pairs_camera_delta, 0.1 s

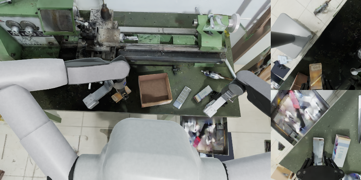R 410 61 976, 1 32 95, -65 -72 25, 23. L -66 16 875, 0 31 95, -62 -75 24, 37. Camera 971, 0 -31 -95

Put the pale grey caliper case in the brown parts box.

R: position x=-39 y=-18 z=-26 rotation rx=+0.5 ry=-2.6 rz=-6.4 grip=-12 | L: position x=+0 y=+0 z=+0 grip=-12
